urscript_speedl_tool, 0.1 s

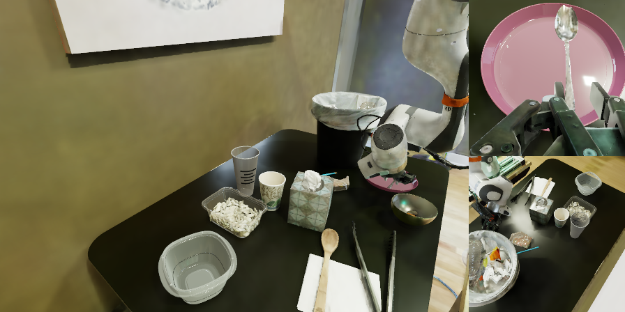R 562 514 773, 49 72 49, 70 0 -71, 34. Camera 562, -1 46 89, 100 3 0

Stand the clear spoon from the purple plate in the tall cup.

speedl(in_tool([-0.019, -0.001, 0.032, 0.00, 0.00, 0.00]), a=5)
rq_move(155)
